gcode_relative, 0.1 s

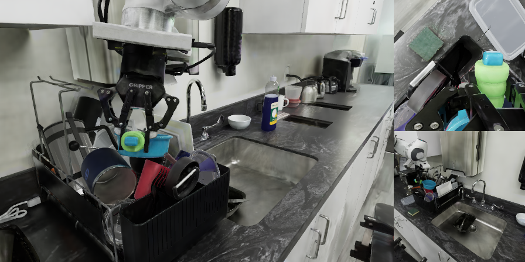R 570 291 264, -9 33 -94, 79 60 14, 36. Camera 247 567 435, 54 -77 -34, -82 -57 -1

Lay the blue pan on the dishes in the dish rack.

G91 G1 X0.0 Y0.0 Z0.0 A0.0 B0.0 C0.0 S7.0
